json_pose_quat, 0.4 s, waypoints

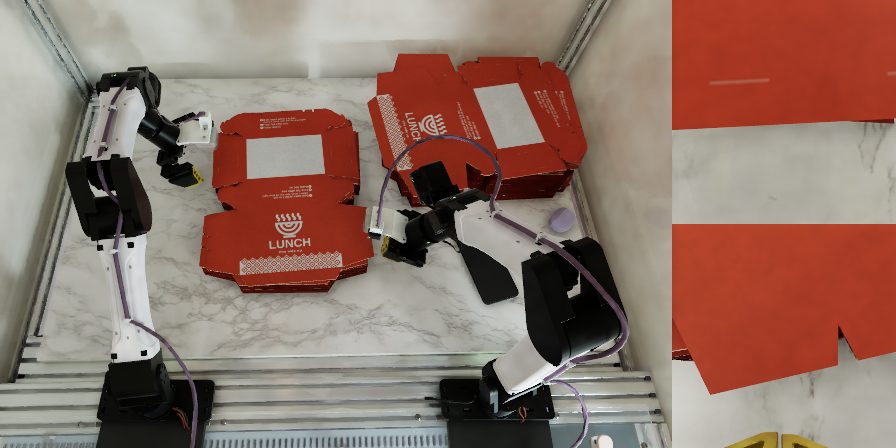R 277 -116 66, 8 51 -86, 99 -14 1, 0. L 490 278 58, 0 -50 -87, -100 0 0, 93. Camera -136 0 967, 46 -1 -89, 0 -100 2
{"right": {"position": [0.277, -0.116, 0.066], "rotation": [0.171, -0.726, -0.634, -0.204], "gripper": 0.000}, "left": {"position": [0.490, 0.278, 0.058], "rotation": [0.180, 0.684, -0.683, 0.183], "gripper": 0.093}}

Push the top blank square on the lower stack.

{"right": {"position": [0.274, -0.117, 0.062], "rotation": [0.171, -0.727, -0.634, -0.199]}, "left": {"position": [0.490, 0.277, 0.062], "rotation": [0.177, 0.685, -0.682, 0.187]}}
